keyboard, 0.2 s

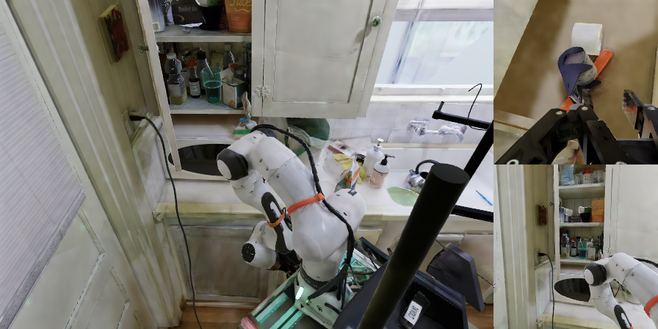R 222 1166 730, 63 72 29, 23 17 -96, 37. Camera 940, 0 62 78, 100 0 0

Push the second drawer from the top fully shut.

> a19 r7 s27 i1 e11 l2 x7
